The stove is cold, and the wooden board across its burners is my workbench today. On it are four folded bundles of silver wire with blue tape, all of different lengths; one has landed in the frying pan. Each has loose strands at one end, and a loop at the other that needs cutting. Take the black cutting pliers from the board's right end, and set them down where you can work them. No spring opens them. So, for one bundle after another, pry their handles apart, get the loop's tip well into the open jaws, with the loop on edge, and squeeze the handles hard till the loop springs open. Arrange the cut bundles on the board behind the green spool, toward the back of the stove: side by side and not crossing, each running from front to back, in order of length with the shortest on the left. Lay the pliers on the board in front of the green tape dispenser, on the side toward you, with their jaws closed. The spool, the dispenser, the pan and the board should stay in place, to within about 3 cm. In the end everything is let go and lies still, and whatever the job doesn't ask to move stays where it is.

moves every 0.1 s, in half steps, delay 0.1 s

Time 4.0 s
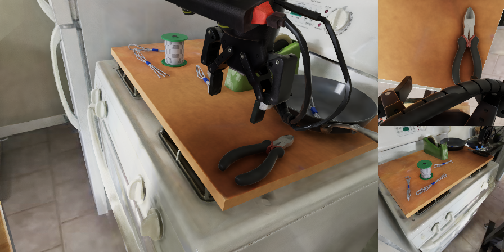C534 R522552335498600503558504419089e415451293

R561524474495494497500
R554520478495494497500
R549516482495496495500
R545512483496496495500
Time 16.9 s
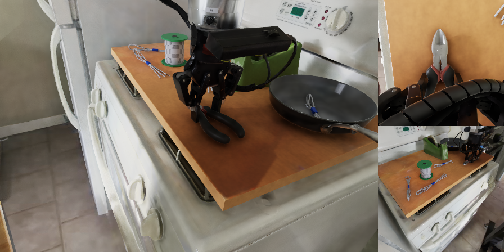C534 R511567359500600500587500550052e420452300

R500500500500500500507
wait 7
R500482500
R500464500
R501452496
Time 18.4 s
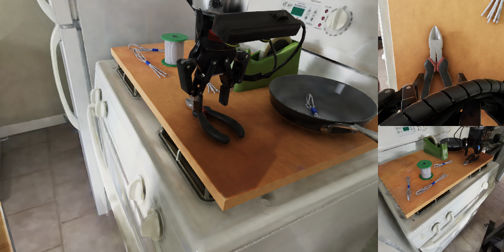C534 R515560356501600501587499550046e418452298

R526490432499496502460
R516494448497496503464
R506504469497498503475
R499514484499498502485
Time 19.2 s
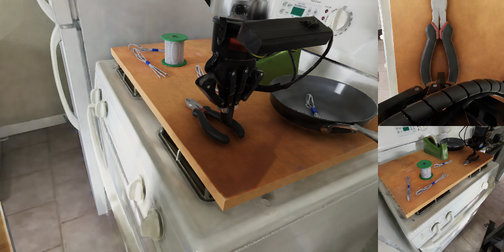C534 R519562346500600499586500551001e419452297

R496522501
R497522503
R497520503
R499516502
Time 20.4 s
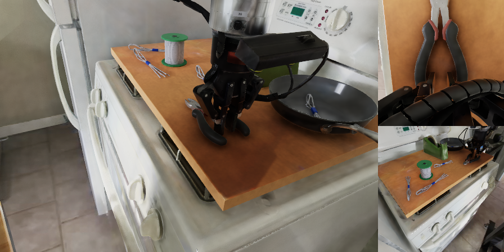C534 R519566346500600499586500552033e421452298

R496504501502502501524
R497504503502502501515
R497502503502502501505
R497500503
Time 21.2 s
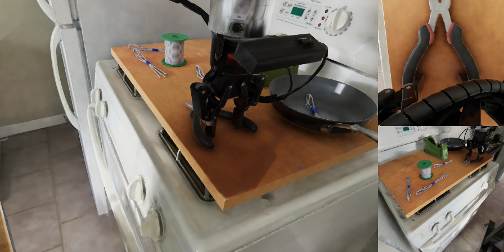C534 R519567346500600500586500551057e421452298

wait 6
R500496500500498500491
R500494500500498500491
R500474500500500500492
R498456501
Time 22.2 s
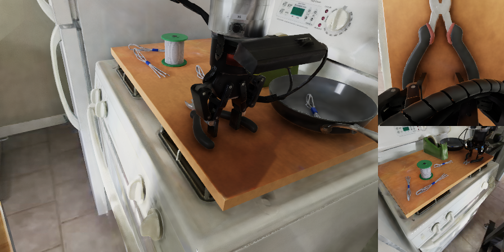C534 R519566346500600500586500551048e420452298

R478446519500502500495
R455444538498504501495
R443450547498506501500
R433464563496510501495
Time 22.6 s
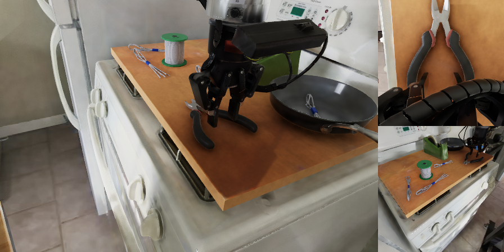C534 R516560350501600502586499552043e418451296

R427478566496512501495
R425488567496512501500
R429494572496512501495
R435494577497512503495
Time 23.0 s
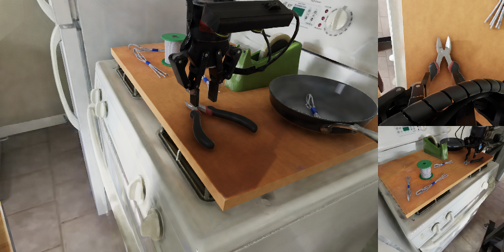C534 R507558361501600501587499549037e414451296

R441494579497514503500
R453494582497514503500
R463494590496514501500
R475496594496514501500
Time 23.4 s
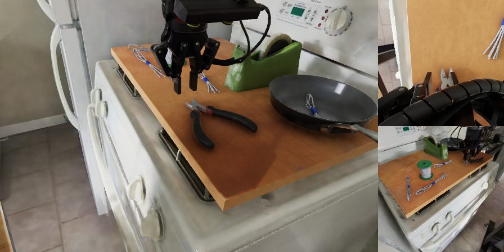C534 R499558373501600502589498546033e414451298

R489498601494514502500
R503502605495516504500
R511502605495516504500
R522504606495514504500
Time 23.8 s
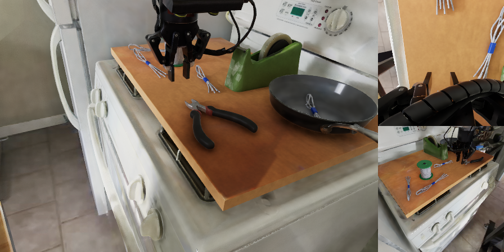C534 R498557386502600503591498542033e418452304

R528504606495514504500
R534502605493514504500
R542504603493514504500
R544504598493512504500
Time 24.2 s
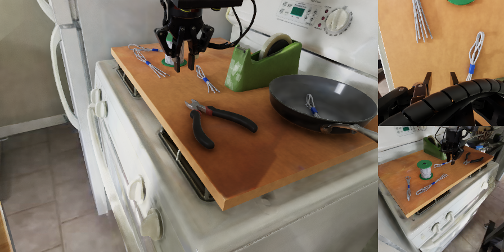C534 R501557400501600503592498538033e425455312

R544506589495512504500
R540506576494510502500
R532512562494510502500
R524516547494510502500
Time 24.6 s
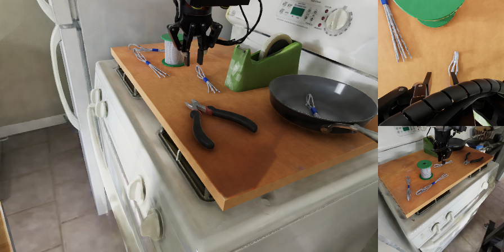C534 R507558410500600503593498536033e431459320

R519518538494510502500
R515516531494508502500
R512514528494508502500
R508510523494506502500
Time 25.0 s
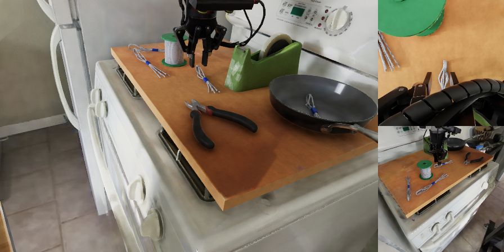C534 R510561414500600503594499535033e435462324

R505512517494506500500
R501514512494506500500
R499516511494506500500
R499512511494506500500
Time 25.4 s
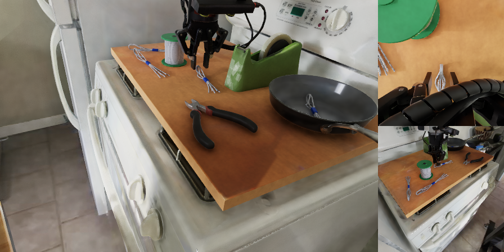C534 R511563415500600502594500534033e436463326

R501508510496506499500
R501504510496506499500
R501502510496506499500
R503500510496506499500
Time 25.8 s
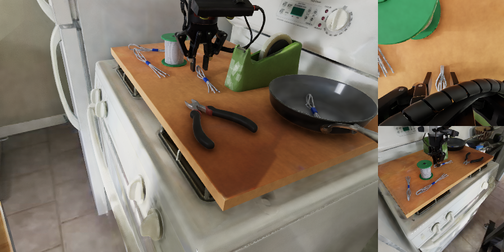C534 R510564415499600502594500534033e436464326

R503500510496506499500
R502502508496504499500
R501502504
hold
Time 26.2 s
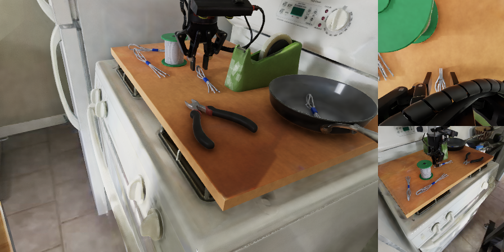C534 R510564417499600501595501532033e437464327

hold
R501498498
R501498496
hold
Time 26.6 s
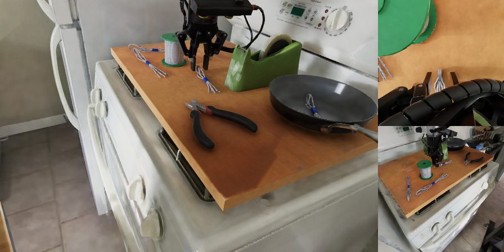C534 R511564417500600500595500532033e437465328

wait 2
R499508498
R499518496
R499520496
R499520498
R499516498501500498494
R500510500501500498494
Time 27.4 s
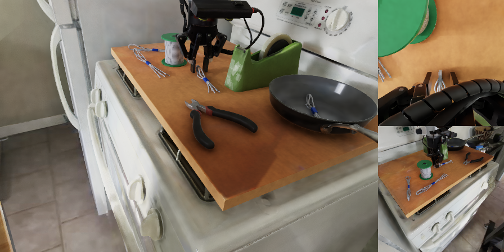C534 R511566416499600499595501532032e438465328

R500506500501500498491
R500504500
R498504501504500499474
R498504501504500499478
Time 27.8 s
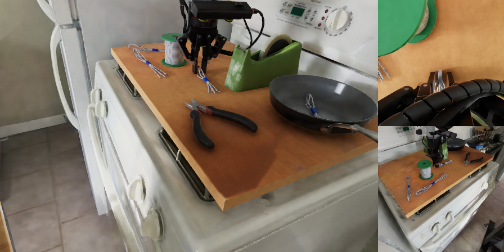C534 R511566416499600499595501532022e438465328

R498504501504500499479
R498504499502500499489
R495502497502500499491
R495502497500500500491
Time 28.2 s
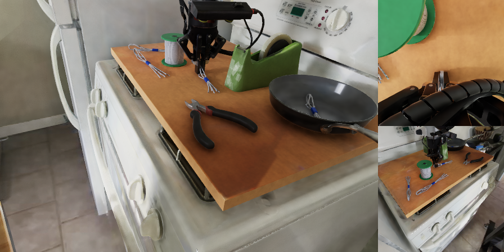C534 R511566417500600500595500532010e438465328

R495502497500500500491
R497502497
R497502497
R497502497
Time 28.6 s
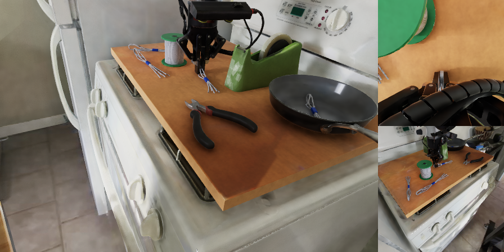C534 R511566417501600500595499532010e437465328

R497502497
R488490495
R481478493
R461478486
R451476481
R446476480
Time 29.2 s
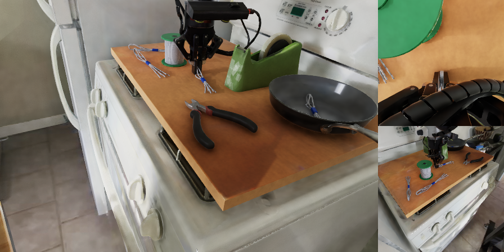C534 R508566415500600500595500532010e436464327

R453476480
R465478485
R476482490
R484484494
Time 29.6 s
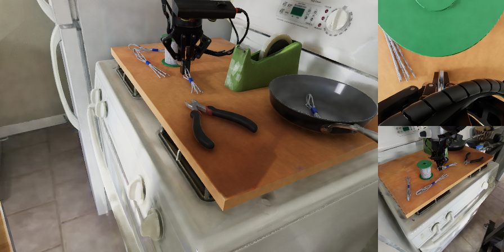C534 R500566412499600498595502532010e432461323

R487488498
R487488499
R492486502
R497490503
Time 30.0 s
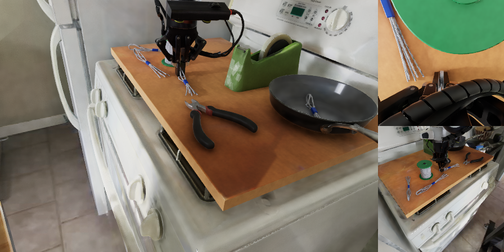C534 R497566411499600498595501532010e430459322

R502494506
R504494507
R504494507
R504494507
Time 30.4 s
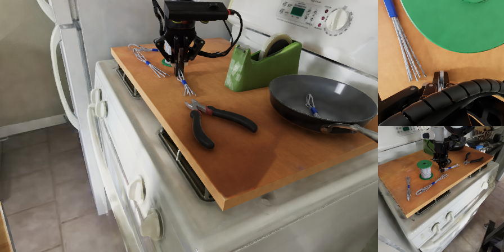C534 R497566411500600499595501532010e430459321

R504494507
R504494507
R504494507
R504494505
R503494503
R505496503
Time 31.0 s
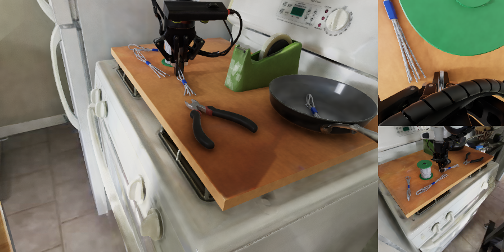C534 R497566411500600500595500532010e430459321

R502496501
R502496501
R502496501
R502496501
R502496501
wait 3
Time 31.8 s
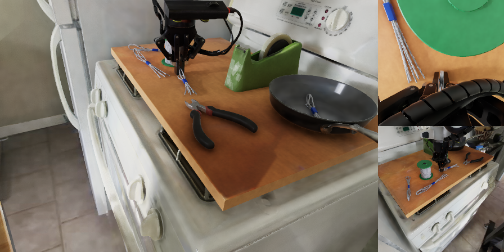C534 R497566412500600500595499532010e430459321

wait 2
R499500498499500502514
R499500498499500502514
R499500498499500502514
R499502498499500502505
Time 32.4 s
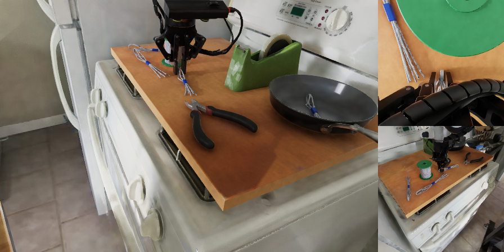C534 R497565412500600500595500532024e430459321

hold
hold
hold
hold
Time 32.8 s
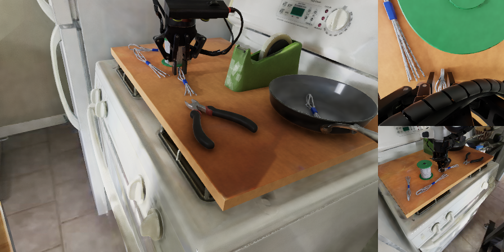C534 R497565411500600500595500532024e430459321

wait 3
R501482502
R500462500
R509452473502502499511
R517452449502502499511
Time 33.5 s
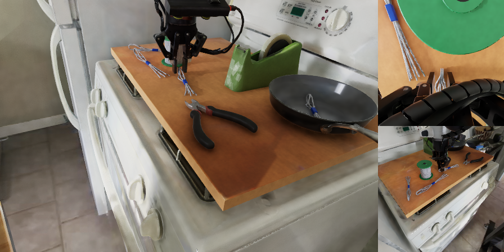C534 R498563412499600499595501531026e430459320

R518458432502504499508
R512468438
R503490443
R496508449
